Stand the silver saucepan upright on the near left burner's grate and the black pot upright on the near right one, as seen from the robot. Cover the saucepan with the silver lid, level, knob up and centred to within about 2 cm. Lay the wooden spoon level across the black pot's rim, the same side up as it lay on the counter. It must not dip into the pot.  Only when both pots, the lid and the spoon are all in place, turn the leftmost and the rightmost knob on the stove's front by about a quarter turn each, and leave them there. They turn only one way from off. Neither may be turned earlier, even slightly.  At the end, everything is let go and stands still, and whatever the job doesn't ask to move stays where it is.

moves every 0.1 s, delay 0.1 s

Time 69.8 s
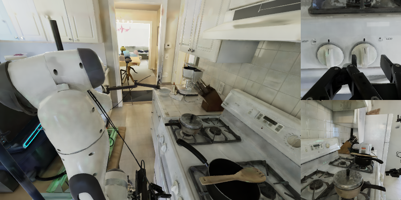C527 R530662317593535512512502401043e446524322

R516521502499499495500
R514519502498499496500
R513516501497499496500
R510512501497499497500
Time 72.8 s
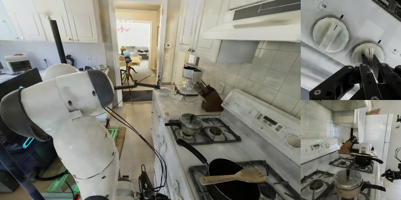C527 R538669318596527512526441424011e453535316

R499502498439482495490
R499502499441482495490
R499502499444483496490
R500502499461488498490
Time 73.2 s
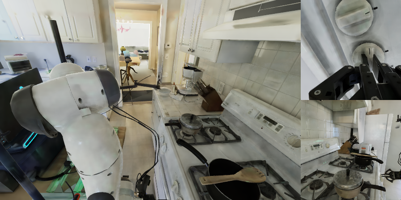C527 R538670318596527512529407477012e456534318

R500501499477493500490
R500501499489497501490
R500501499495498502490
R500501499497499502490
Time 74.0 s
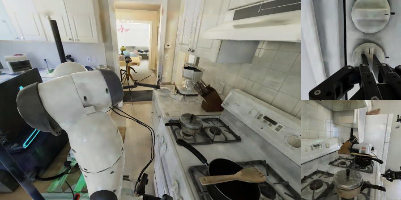C527 R538670318596527512527404504012e457534319

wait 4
R500501499499500502531
R500501499499500502531
R500501499499500502530
R500500500499499502521
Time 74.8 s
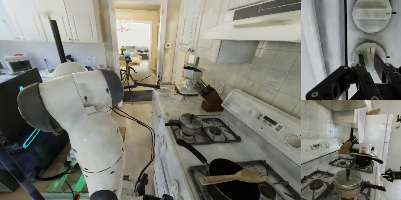C527 R538670318595528512527404504026e458534319

R500498500499499501512
R500497499
R500497499
R500497500
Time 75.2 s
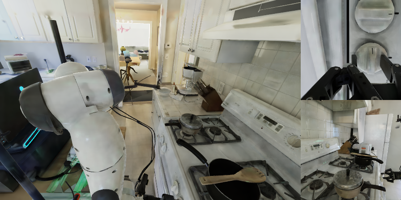C527 R538671318595529512528404505043e458534320

R500497500
R500497500
R500497501
R500498501
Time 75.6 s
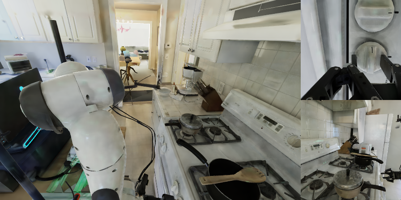C527 R538670318595529512529404506043e458534320

R499498502
R486495502
R473492502
R470485511508502502500
R471478520515505503500
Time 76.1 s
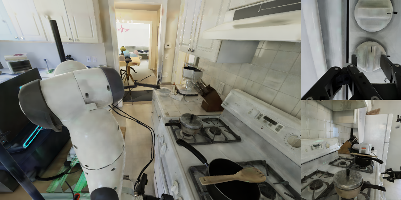C527 R536670318595530512530405506043e458532321

R479472531522507504500
R486468538525508505500
R492469541526510505500
R493472541526511506500
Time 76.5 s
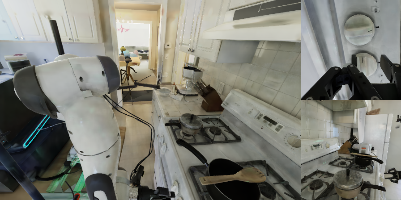C527 R531664326594532513533407487043e455525325

R493478538527511507500
R492483535527511507500
R493488533527512507500
R494490532526512506500
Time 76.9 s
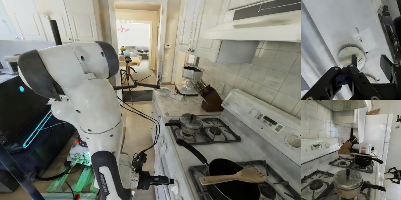C527 R531659338593534513537415461043e454518332

R495492534526512506500
R495493534527512506500
R495494535527512506500
R496494535527512506500
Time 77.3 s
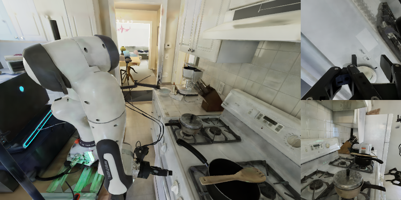C527 R530657349592537513536430438043e454515336

R495495538525512506500
R495495540524511505500
R494496543522510505500
R494496544521510504500
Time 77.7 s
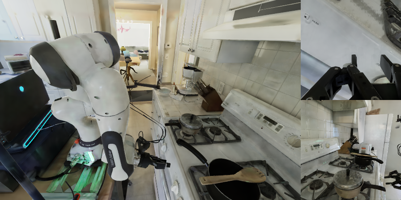C527 R529656361591539512533449421043e455514339

R494495545520510503500
R494494545520510502500
R495494545520510501500e504508491
R496495545520511501500e504514482
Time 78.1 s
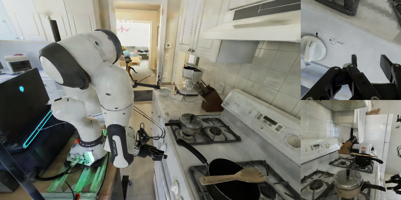C527 R527656375590542513529465411043e457514341

R497497545520512501500
R497498543521512501500
R497500543521513501500e506543449
R497501543522513501500e503559435
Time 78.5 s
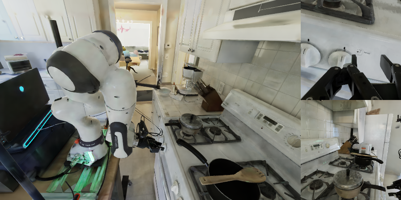C527 R524656390589543514524481405043e460517339

R497504542518512500500
R498506540514511500500
R501506529509509499500e503577439
R501507527506508499500e504579446
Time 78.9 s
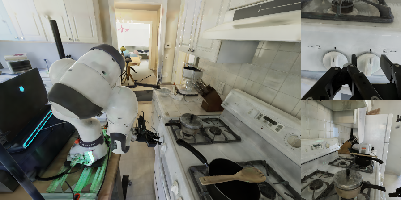C527 R521657403589543516519497402043e463529328

R502508521503507499500
R502509519502506498500
R504507516502505498500e498569466
R504507515502504498500e494567468
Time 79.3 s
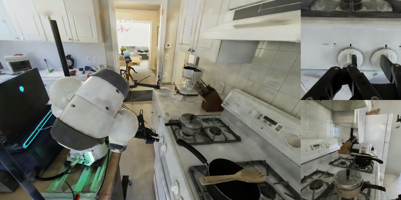C527 R518659410589543514516499401043e466543319

R506505512502504497500
R506504508502505497500
R506503507502505497500e483560473
R506502507501505497500e480559474
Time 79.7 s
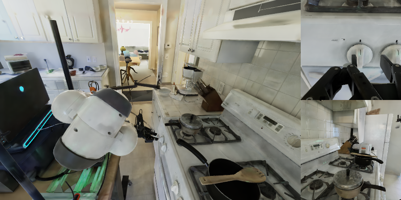C527 R517661415589543515517499401043e466555314

R507501505501505497500
R506501504501506498500
R507500503502505497500e473554479
R508498501502504497500e476544482
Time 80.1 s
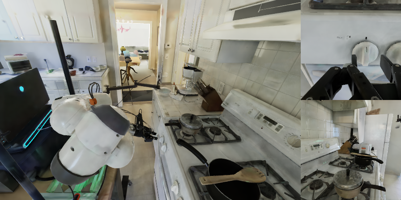C527 R516663417589543515517499401043e464565310

R509498497501505497500
R509498496501505498500
R508498497501504498500
R508497498502503498500
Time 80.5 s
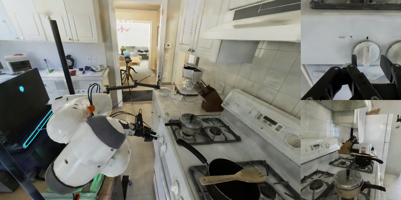C527 R517663418590542513515499401043e461571307

R507498498501503498500
R504499498
R502499499
hold
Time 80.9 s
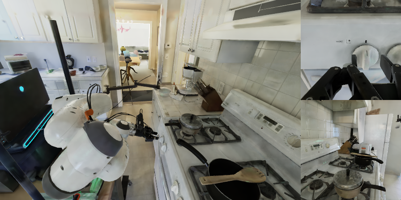C527 R518662417591540512513500401043e459575306

hold
hold
hold
hold
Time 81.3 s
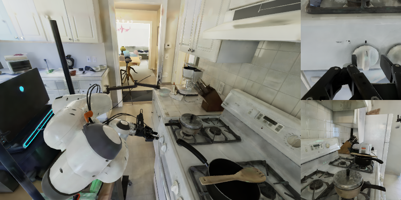C527 R519662417591540511512500401043e458576306

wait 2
R502506500500499496500
R505511500501499493500
R506517501501499491500e513521507
R508519503503500491500e515524509
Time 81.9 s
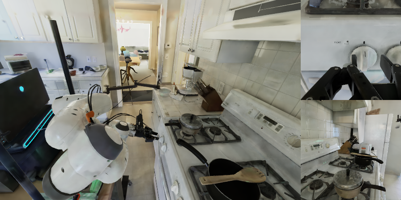C527 R519663416592536511513498401043e459577306

R508516504504500494500
R508514506504501496500
R510511506504501498500
R510509505504501499500
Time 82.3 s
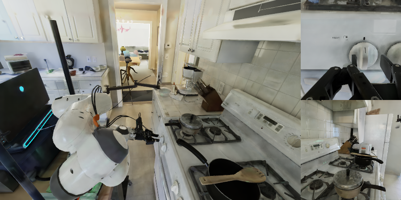C527 R521666416595530512513497401043e462582308

R510509504504500499500e513503508
R510507504504500499500e513500508
R510505504503500499500
R508503504503500500500
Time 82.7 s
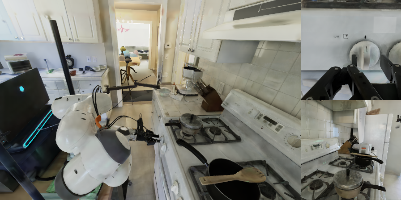C527 R522668417595530511513498401043e463583309

R506502503503500500500
R505502503503500500460
R505502502503500500460
R505502502503500500460
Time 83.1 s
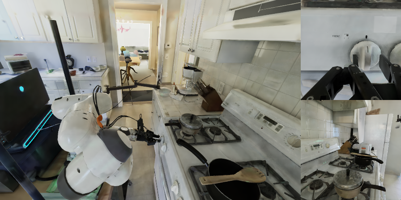C527 R523669417595529512513498401035e464583309

R505501503503500500470
R504501503502500500480
R503501501501500501489
R503501501501500501489
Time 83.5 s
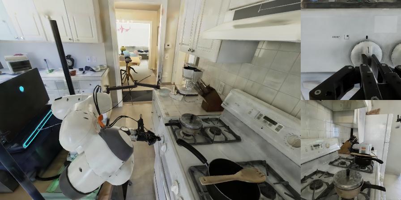C527 R523669417595529512513499401011e465583310

R503501501501500501489
R503501501
R503501501
R503501501
R503501501
R503501501484495499490
R503501501466490496490
R503501501450485495490
R503500501441481494490
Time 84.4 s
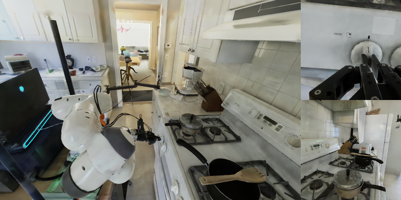C527 R523669418595528511516484403011e468582312

R503500501437479494490
R503500500436478494490e529464526
R503500500435478493490e523468524
R503500499435479493490
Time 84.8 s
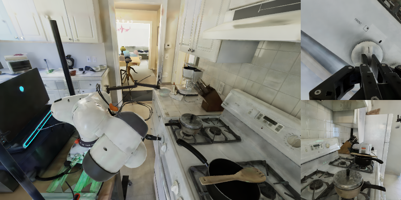C527 R523669418595529511528432433011e478574320

R503500499437480493490
R503499499440481493490e515477520
R503499499457486495490e509482513
R503499499473490497490
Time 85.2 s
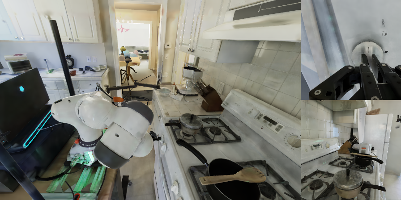C527 R523670418595529511530406486011e483568326

R503498499485494498490
R503498499491496499490
R503498499493497499490
R503498499494497499490
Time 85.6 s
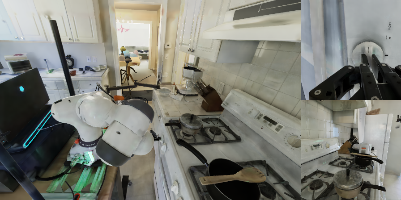C527 R523670418595529511529404500011e484567327

R503498499495498500490
R503498499497498500490
R503498499
R503498499
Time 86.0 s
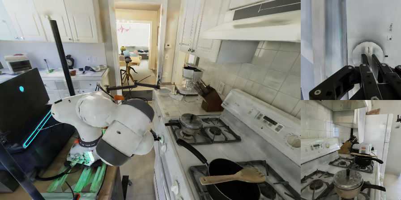C527 R523670418595529511529404504011e484567327

R503498499
R503498499
R503498499
R503498499499499500532
R503498499499499500532
R503498499499499500531
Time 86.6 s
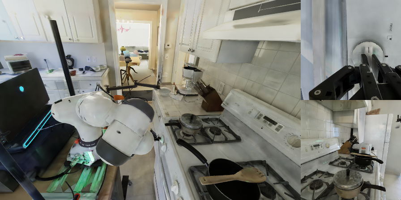C527 R524669418595529512528404504016e484567327

R500501499499499501522
R496504498499500502512
R495505499
R495504499
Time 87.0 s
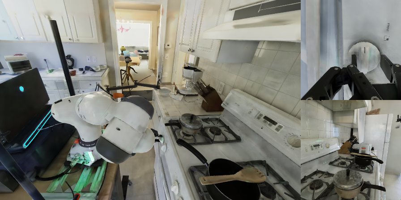C527 R525668418595528512527404506043e484565327

R495503500
R496502500
R496501500
R498501499
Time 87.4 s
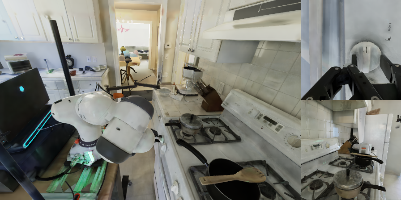C527 R525669418595529512528404506042e484565327

R499501499
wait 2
R489495498
R478489497
R480488497e482509478
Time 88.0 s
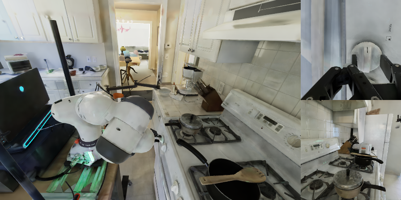C527 R523669418595530512529405506042e484565327

R484475500500501501525e471502469
R491464501500501502525
R495457504501501504540
R497455506501500505531e451490461
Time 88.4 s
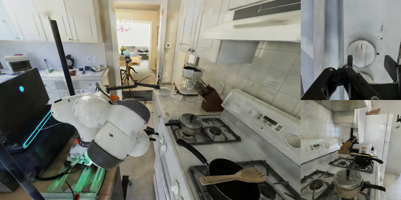C527 R518664419594532511532405506060e479565322

R498467504500499503522e461492471
R499479499500499501512
R499491497
R501495501
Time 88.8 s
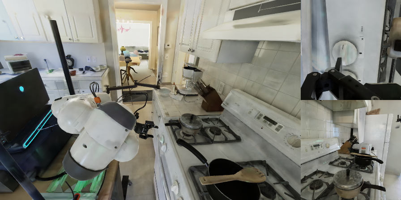C527 R517655419593536511535407506086e469564314

R502496503
R503496503
R503496502
R502497501
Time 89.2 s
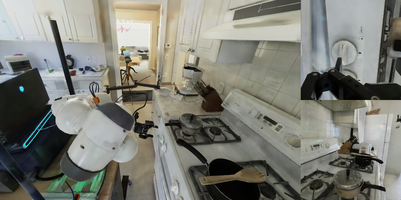C527 R517655420593536512535407506086e468563313

R502499499
R502500498
R501500498
R501500498
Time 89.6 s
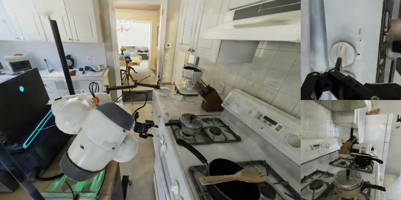C527 R517654420593535512535406506086e468563313

hold
hold
hold
hold
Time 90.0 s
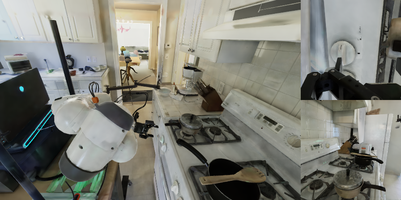C527 R517654420593535512535407506086e468563313

hold
hold
hold
hold
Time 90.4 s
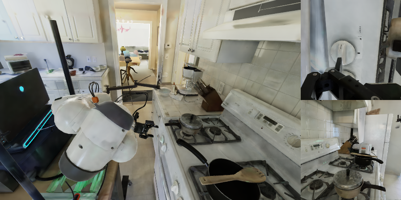C527 R517654420593535512535407506086e468563313

hold
hold
hold
hold
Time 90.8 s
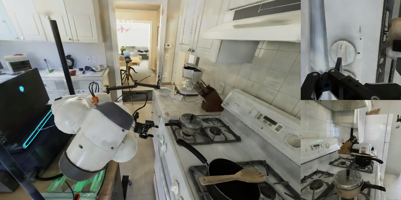C527 R517654420593535512535406506086e468563313

hold
hold
hold
hold
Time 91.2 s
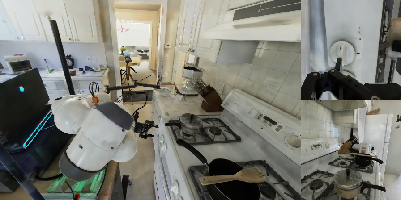C527 R517654420593535512535406506086e468563313

done
